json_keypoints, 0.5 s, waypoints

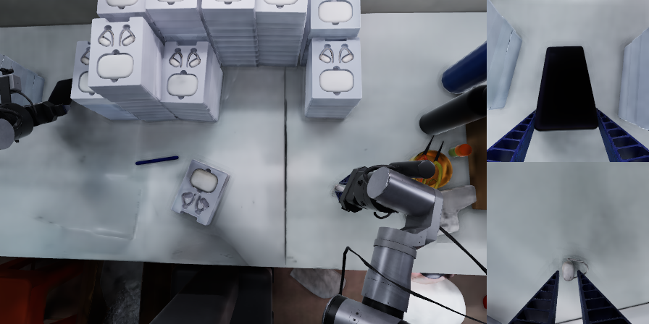R 354 -446 18, 5 13 -99, -91 41 1, 27. L 579 402 98, 51 9 -85, 17 -98 0, 78. Camera 328 -237 868, 12 9 -99, 2 -100 -9
{"right": {"points": [348.1, -461.3, 137.0, 375.5, -456.0, 17.9, 332.7, -436.6, 18.2]}, "left": {"points": [517.5, 391.4, 200.6, 587.6, 353.9, 98.2, 570.5, 450.5, 98.1]}}

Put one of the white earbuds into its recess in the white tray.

{"right": {"points": [348.2, -461.7, 134.6, 367.2, -452.5, 15.6, 341.2, -440.6, 15.8]}, "left": {"points": [480.5, 383.5, 222.5, 527.0, 362.2, 110.1, 516.6, 419.1, 109.9]}}
